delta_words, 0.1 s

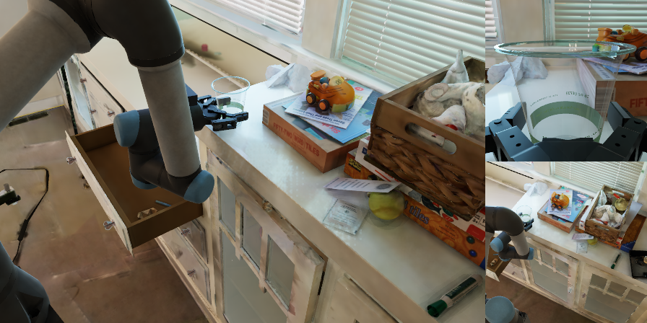R -16 480 852, 86 9 50, 50 -1 -86, 85. Camera 908, 0 61 79, 100 0 0

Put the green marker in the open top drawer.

R left 6 up 3 near 4 tipaway 0 open 1
